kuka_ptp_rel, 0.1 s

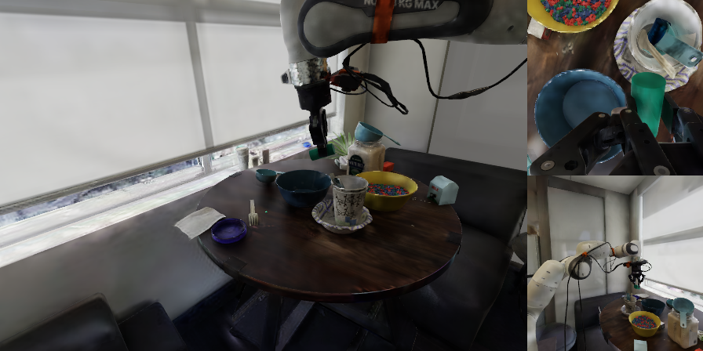R joints 8 31 5 -57 -12 81 -16, 662 88 198, -9 -17 -98, -48 87 -11, 29. Camera 307 623 401, 68 -62 -39, -69 -72 -6

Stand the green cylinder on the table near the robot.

PTP_REL {A1 2.17, A2 -1.18, A3 -0.01, A4 -2.30, A5 -3.54, A6 -1.77, A7 -2.28}
GRIP(0.0)
